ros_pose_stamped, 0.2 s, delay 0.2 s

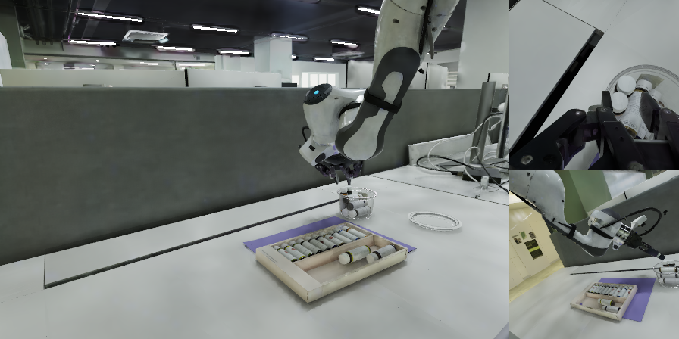R 731 -233 109, 24 -61 -76, -89 -46 8, 28. Camera 150 499 354, 80 -55 -22, -57 -82 -2
pose: {position: {x: 0.7308, y: -0.2335, z: 0.1095}, orientation: {x: 0.807, y: -0.476, z: 0.277, w: 0.213}}
gripper: {position: 0.0283}

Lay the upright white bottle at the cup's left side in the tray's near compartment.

pose: {position: {x: 0.7333, y: -0.2350, z: 0.1037}, orientation: {x: 0.807, y: -0.477, z: 0.276, w: 0.213}}
